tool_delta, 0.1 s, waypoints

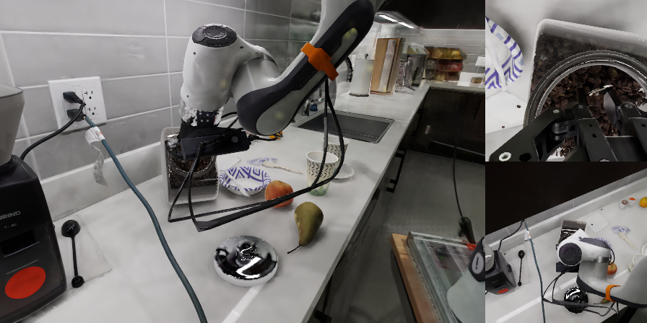R -120 291 657, -22 86 46, -89 2 -46, 24. Camera 413, 1 40 92, 100 -3 0

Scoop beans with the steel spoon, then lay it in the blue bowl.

R495505488498498499476
